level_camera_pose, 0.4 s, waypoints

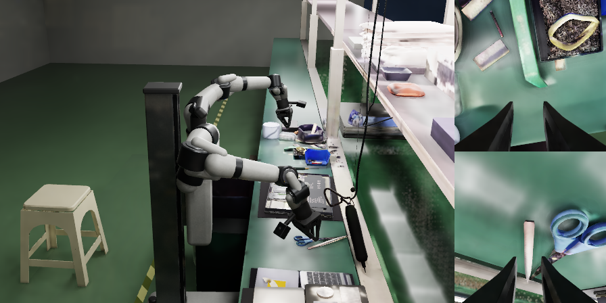R 274 793 1384, 41 91 7, -43 12 89, 22. L 294 702 2296, 26 96 -7, -28 1 -96, 27. Base. Camera 832, 0 34 94, 100 0 0
R569698596541591507457512589022 L573676824526596493472501404027 B500500500

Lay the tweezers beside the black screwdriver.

R572704597541591508457512589022 L573675824526596494473501404028
